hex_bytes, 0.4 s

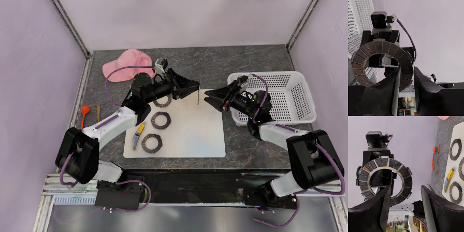R 90 714 448, -81 -3 58, 2 100 7, 47. L 35 641 447, 92 -2 40, 1 -100 -7, 19. Camera 945, -6 89 45, 100 6 0

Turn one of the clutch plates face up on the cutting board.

8008008008008008006B28007FF7F7800800800FFF
